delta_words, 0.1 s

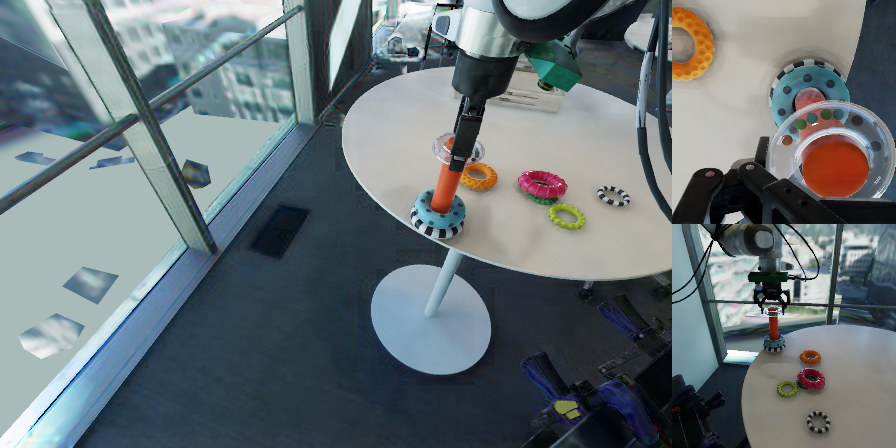R 204 329 456, 2 100 -1, -34 0 -94, 84. Camera 499, -1 74 67, 100 1 0

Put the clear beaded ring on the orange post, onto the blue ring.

R down 18 near 2 tipaway 1 tipleft 1 close 31
